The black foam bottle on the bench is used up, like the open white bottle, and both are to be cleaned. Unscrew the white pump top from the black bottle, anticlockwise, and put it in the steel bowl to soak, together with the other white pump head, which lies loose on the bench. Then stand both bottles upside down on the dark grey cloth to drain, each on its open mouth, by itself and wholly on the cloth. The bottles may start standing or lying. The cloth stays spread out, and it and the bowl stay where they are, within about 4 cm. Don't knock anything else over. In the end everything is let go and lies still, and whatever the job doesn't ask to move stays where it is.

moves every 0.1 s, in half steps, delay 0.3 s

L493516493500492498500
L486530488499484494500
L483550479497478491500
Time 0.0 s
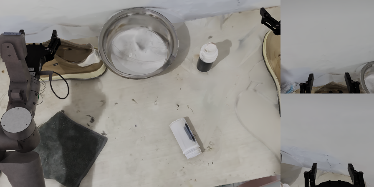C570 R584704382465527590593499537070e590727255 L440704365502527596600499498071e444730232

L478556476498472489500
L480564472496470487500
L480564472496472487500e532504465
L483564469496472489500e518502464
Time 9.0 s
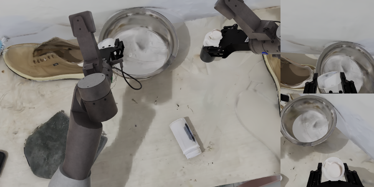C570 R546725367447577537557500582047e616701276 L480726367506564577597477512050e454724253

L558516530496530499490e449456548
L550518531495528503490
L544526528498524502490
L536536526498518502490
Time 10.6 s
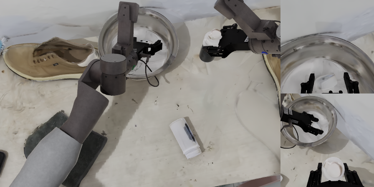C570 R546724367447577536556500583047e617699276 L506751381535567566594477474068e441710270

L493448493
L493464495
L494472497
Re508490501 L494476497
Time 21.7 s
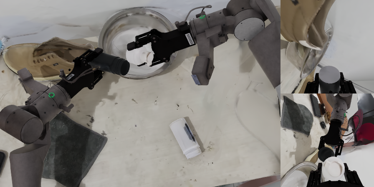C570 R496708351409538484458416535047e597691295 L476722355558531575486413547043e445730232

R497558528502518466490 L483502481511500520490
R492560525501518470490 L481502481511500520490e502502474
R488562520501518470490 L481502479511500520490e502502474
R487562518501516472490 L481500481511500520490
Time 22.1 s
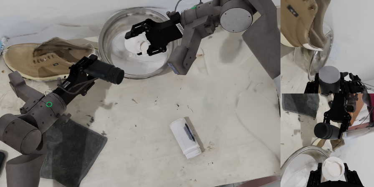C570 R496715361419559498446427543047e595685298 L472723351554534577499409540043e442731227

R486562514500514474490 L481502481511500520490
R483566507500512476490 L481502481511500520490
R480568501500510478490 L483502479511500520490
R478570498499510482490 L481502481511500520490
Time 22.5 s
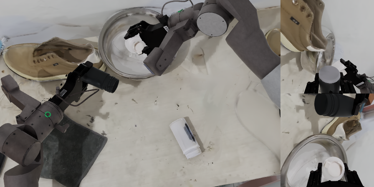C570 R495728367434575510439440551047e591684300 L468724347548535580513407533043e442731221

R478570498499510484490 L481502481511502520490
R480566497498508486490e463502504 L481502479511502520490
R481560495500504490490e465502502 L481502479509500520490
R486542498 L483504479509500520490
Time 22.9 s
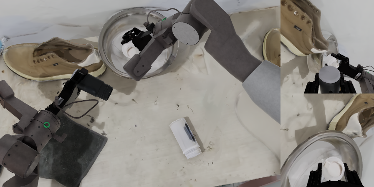C570 R493742369448584516436449557047e583685301 L464725343543536583527407526043e440730215

R488530496 L483502481511500520490
R493516495498498500524 L483502479511500520490
R495508493498498500524 L483502479511502520490
R499484492500500500520 L483504479509502520490
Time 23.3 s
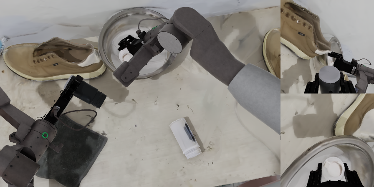C570 R490752370454587517435453560047e578686301 L460726339538536585541411519043e437728208

R504464490500498500505 L481504479509500520490
R509442493 L485502481509500518490
R513432494 L487502484508500513490
R511434494 L488502486506500511490
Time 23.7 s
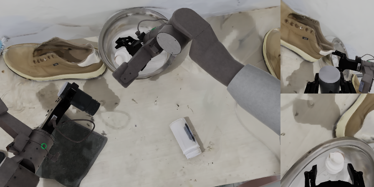C570 R490751369454587517435454560069e578686301 L457727335533535588554417513043e435726201

R516436487500496498500 L486502486508500515490
R520436477500492498500 L485500483509500518490
R513454484500492498500 L490500486506502511490
R519474471499484496500e526466504 L488502486506502513490
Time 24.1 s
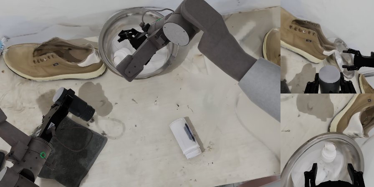C570 R493738368454587516434454560069e583682302 L454728332529533590562422508043e433723194

R525484449499474492500e536462502 L482502485509500520490e497484471
R537490445502470488500 L483504481509500520490e497480467
R535496439498466489500 L483502479511500518490
R535502437498466489500 L481504479511500520490
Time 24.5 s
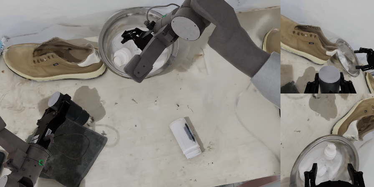C570 R497730362454588511428456554069e589677303 L451728329526531591571430504043e431720189

R536506439498466489500e531466497 L483506479509500520490
R536512439498466489500e529462497 L483504479509502520490
R543514446500468488500 L483502479509502520490
R540516442498466489500 L483504481509500520490
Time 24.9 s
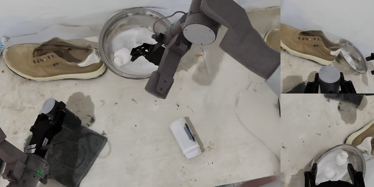C570 R504729349459591499414462535069e595673302 L447729325521527594580441499043e430715182

R538518440498466489500 L483504481509500520490
R540518440498468489500e519468495 L483506479509500520490
R540518440498466489500e519460497 L481508479509500520490
R545520449498466488500 L481508479509502520490
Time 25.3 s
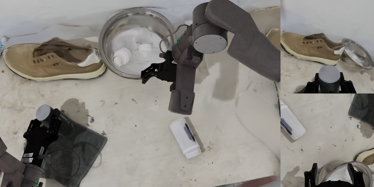C570 R512731338467594489406469513069e600668301 L443729322518524595588453495043e429710177

R541524446498466489500 L481506481509500520490
R541530446498466489500 L483508483509500520490
R541534446498466489500e506476499 L487510484511500520490
R539536448496468489500e502470500 L490512488509500520490
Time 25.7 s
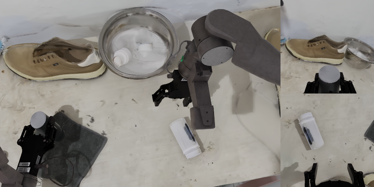C570 R520735326478596481404475490069e604663300 L440730317515519597594467491043e428706173

R539528458498472489500 L495514491507502517490
R523518471499482494500 L499508496506502511490
R516518476499486496500 L500510500506500511490
R516524476499486496500e493476503 L502508500508500515490
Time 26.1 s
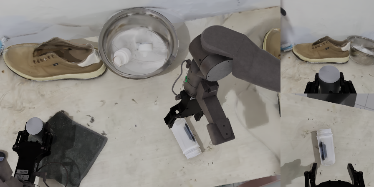C570 R529741316489596475407481468069e605660299 L437732315513514598598483490043e429704170

R512518480498492498500e491464505 L500504502506500511490
R508512491501496496500 L500506502505500509490
R503516494 L500508502506500511490
R500520490 L500512502505500509490
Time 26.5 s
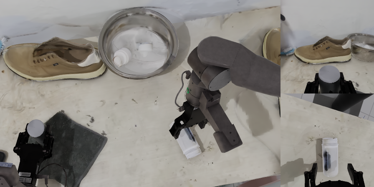C570 R532745311493596473410483460069e605659299 L437734314512511599599493489043e429704171

R498520488e489486504 L500514502
R498514489e487478506 L500508502
R503510494 L500506502
R501514494 L500508502
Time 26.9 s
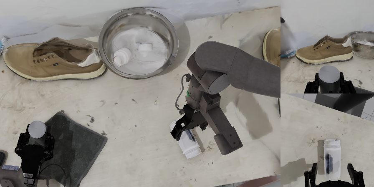C570 R532747311494596474410484460069e604657300 L437736314512509599599499488043e429705171

R499514492 L502508502
R498514489 L502508502
R497514491 L502508502
R499510492e491494503 L500506502
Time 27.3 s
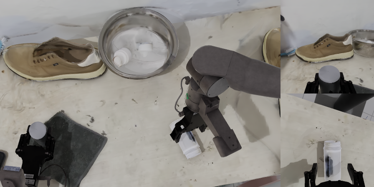C570 R532750310495596474410484460069e603655300 L437738314511509599599499489043e430706172

R499504494e493490503 L500504500
L500504500
R499502496 L500504500
R499502496 L500504500
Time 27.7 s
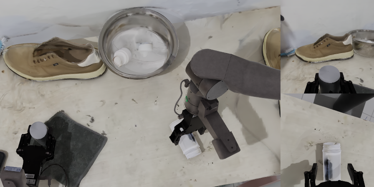C570 R532751309495596473410484460069e602655300 L437739314511508599599499489043e430707172

R501502496 L500504500
R501502496 L500504500
hold
hold
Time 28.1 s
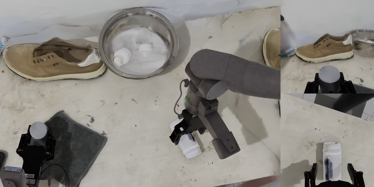C570 R532751309495596474410484459069e602655300 L437739314511508599599499489043e430707172

hold
hold
R499514494500498500500 L500502498500500500528
R498528489 L500502498500500500528
R496532485498498500500 L500500500502500500524
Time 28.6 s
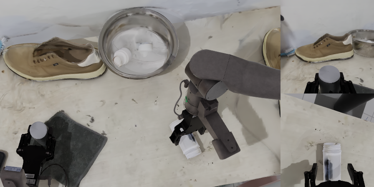C570 R532751309495596474410484459069e602655301 L437739314512508599599499488043e430707172

R498530488 L502494502502500500506
R499518496 L499494492
R498508498 L499492484
R498502502502500502460 L496496465
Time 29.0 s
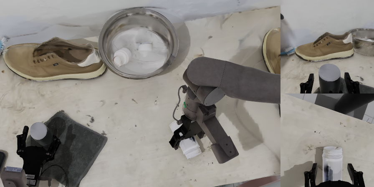C570 R532757307496596473411485457069e601658301 L437740314512508599599500488070e430707172

R498502502502500502460 L494492452
R500500500500500500460 L492492450
R500498500500500500460 L493492454
R500484502500500500460 L497494471
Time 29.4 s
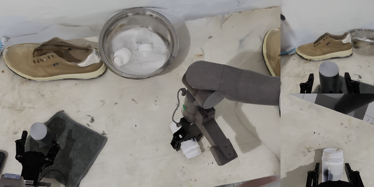C570 R532759307496596474411484457050e601659301 L436739309512508599599500488070e431703169

R502472502500500500460 L498496486
R501476504 L499496494
R503480505 L498496498
R504480503
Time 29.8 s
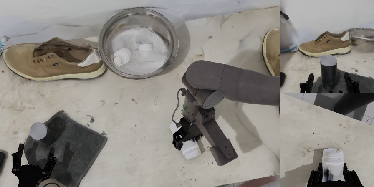C570 R531757306496596473411484457043e601659301 L436738302512508599599500488070e431697164

R504482503
R502484502
R502484502
R502484502
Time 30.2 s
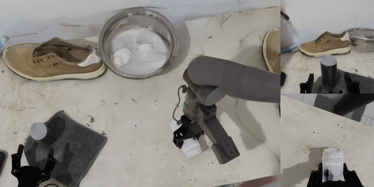C570 R531753306496596473411484457043e602656301 L435738302511508599599500489070e432697163

R504486503
R504492503
R502496502
hold
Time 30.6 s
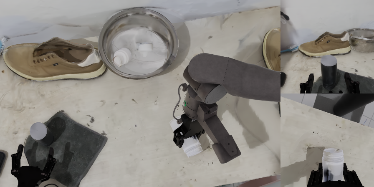C570 R531750306496596473411484457043e602654300 L435738302511508599599500489070e432697163

hold
R486494500505496505490 L502500498
R468490499509490510490 L505500497500502498500
R448486495512486516490 L513500494501502496500
R438486496517482519490 L522502489501504494500
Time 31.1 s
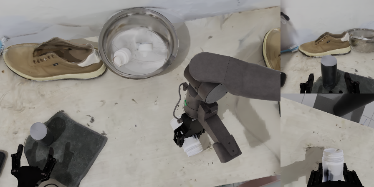C570 R531749307495597474412484456043e602653300 L435738302511508599599500489070e432696163

R433484491517480521490 L529502487501506492500
R431482488515480521490 L531502487502504490500
R431482490517480521490 L531500487500504490500
R431484490517480521490 L533496485500506490500
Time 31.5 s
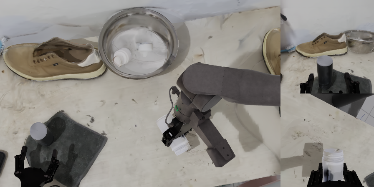C570 R521746307487598484419480445043e602655300 L439737300514506599599497486070e432696163

R431484488515480521490 L533490487502506490500
R431484488515480521490 L532490489502506490500
R431486488517482521490 L532488489502506490500
R431486488517482521490 L530488489502506490500
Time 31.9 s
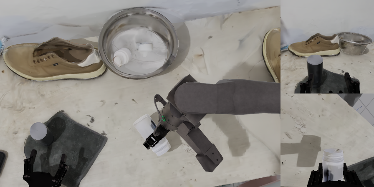C570 R507743306474596494431477431043e600659301 L445736298518504598598490482070e433694162

R431488487515480521490 L532488489502506490500
R431488488515480519490 L532486489502506490500
R435488489517480519490 L530484491500506488500
R439488490515480519490e484534501 L526484492500504490500
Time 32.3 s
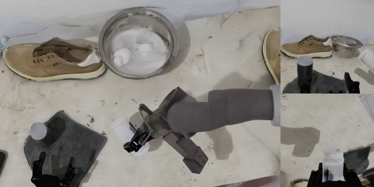C570 R493740305460592502445478419043e597663302 L451734295522501597596483478070e433693161

R463494490508488512490e492528499 L517490495
R471496491508490513490 L515492496501504494500
R466494496513484518490 L515490496501506492500
R481498495508490512490 L511494496501504494500
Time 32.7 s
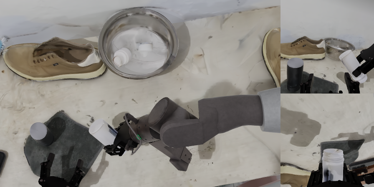C570 R481738304448585507459482410043e594668303 L456730294525499597594477475070e433691160

R490500496509490510490 L511494496501504494500
R486498500515484517490 L513492496501506492500
R486500498515482519490 L515490496502506490500
R488502496513482516490 L512492498502506490500
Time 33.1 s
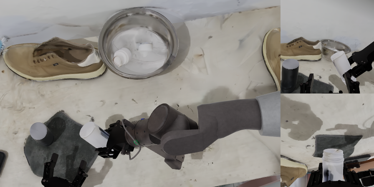C570 R475737304439579508469486406043e594671302 L458729293528497596592473472070e432690160

R494502499509490510490 L508494499501504494500
R494502499509492510490 L508496499501502496500
R488498498514486514490 L511494498501504494500
R494502497509488510490 L511492498501504494500
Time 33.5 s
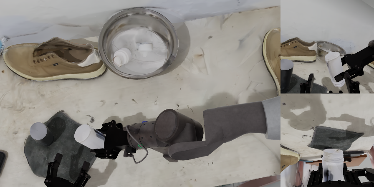C570 R472736303429570508483494402043e597672301 L461727293531494595589467468070e430690160

R496502499507492509490 L508494499501504496500
R491500503510490512490 L509494497501504494500
R498504502505494505490 L506496499
R501504504
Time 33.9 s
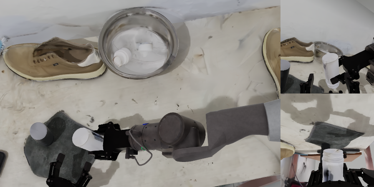C570 R470735303422563507491501400043e598672301 L462726292533492594587464466070e430690161

R501500504
hold
hold
hold
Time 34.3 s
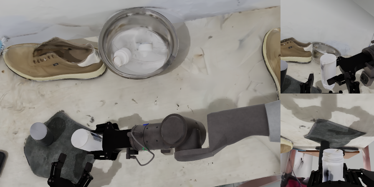C570 R469735303420560506495504400043e599673301 L463725292534491594586463465070e429690161

hold
L505500517
L512498536502498500500
L518492552
L521494558
L518492552
L513492541
L508496524
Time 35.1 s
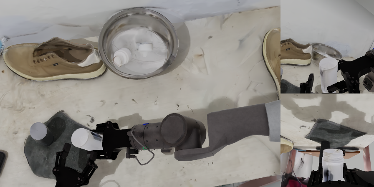C570 R469735303420560506495504400043e599673301 L466725300534491594586463465070e430697164

L504498513
L499502506500500500460
L500502502500500500460
L500502500500500500460
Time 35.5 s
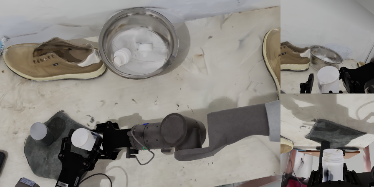C570 R469735303420560506495504400043e599673301 L468723307534490594586463465070e431704169

L500500498500500500460
L500500498500500500460
L500500500500500500460
R508496499500500500528 L500500500
